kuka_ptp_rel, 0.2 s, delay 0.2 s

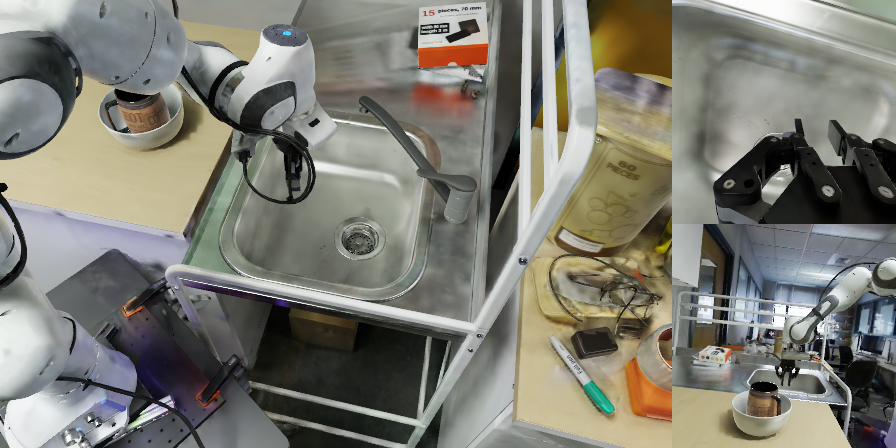R joints -3 11 7 -131 -1 141 47, 525 36 3, -1 2 -100, 69 72 1, 33. Camera 109 -500 809, 40 40 -82, 71 -71 0

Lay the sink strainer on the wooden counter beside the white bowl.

PTP_REL {A1 -2.03, A2 5.61, A3 -1.12, A4 3.75, A5 0.17, A6 1.80, A7 -1.44}
GRIP(33.0)
